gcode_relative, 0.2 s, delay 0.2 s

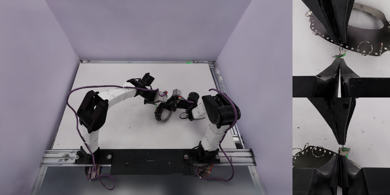R 297 -93 89, 16 99 -4, 99 -16 -2, 2. L 306 -51 94, -7 -67 -74, -95 26 -14, 3. Camera -110 11 854, 52 -1 -86, -1 -100 0

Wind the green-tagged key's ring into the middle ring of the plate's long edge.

T1 G91 G1 X1.1 Y-0.7 Z-0.6 A0.0 B0.0 C0.0 S0.0
T2 G91 G1 X-0.4 Y-0.1 Z-0.5 A0.0 B0.0 C0.0 S0.0
